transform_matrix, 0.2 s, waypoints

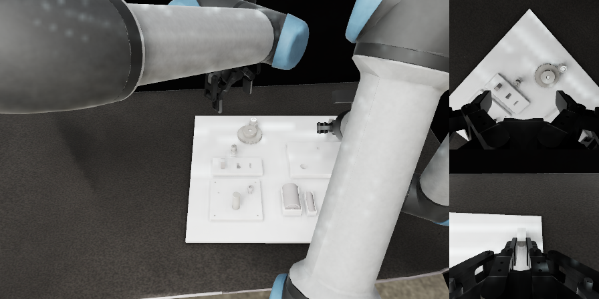R 593 -317 41, 73 -1 -68, -2 -100 0, 11. L 580 -62 155, 0 1 -100, 66 -75 0, 85. Camera -117 6 717, 69 -5 -72, -7 -100 0
right matrix: 0.682 -0.020 0.731 0.593 -0.014 -1.000 -0.014 -0.317 0.731 -0.001 -0.682 0.041; gripper: 0.011
left matrix: 0.754 0.656 0.003 0.580 0.656 -0.754 0.006 -0.062 0.006 -0.003 -1.000 0.155; gripper: 0.085

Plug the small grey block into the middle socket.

right matrix: 0.687 0.009 0.727 0.593 0.007 -1.000 0.006 -0.310 0.727 0.001 -0.687 0.043; gripper: 0.000
left matrix: 0.754 0.657 0.002 0.580 0.657 -0.754 0.006 -0.062 0.006 -0.003 -1.000 0.154
